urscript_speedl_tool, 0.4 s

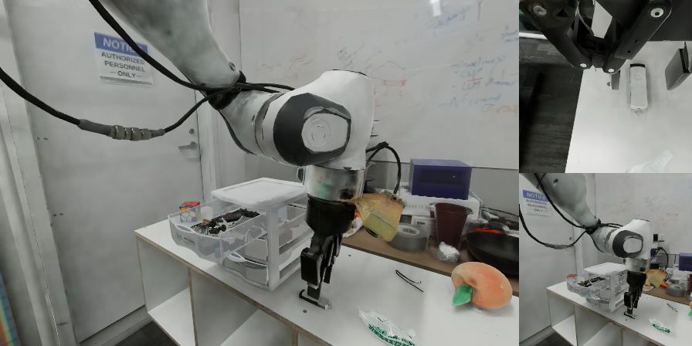R 97 277 370, -9 100 4, 58 2 82, 48. Camera 318, -1 19 98, 100 4 0

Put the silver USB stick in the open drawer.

speedl(in_tool([-0.001, -0.001, -0.001, 0.00, 0.01, 0.00]), a=5)
rq_move(115)
